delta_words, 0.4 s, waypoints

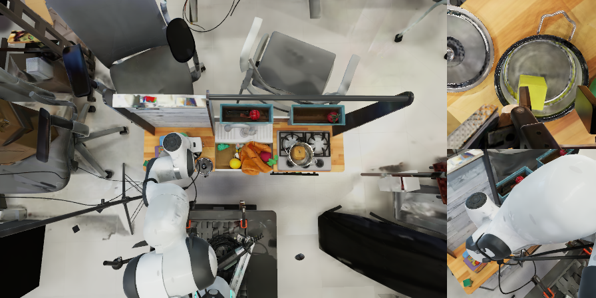R -178 1106 107, 2 100 1, -78 1 62, 42. Camera 1308, 0 99 10, 100 0 0

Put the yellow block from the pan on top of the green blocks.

R right 18 down 10 away 8 cw 7 tipleft 1 close 1
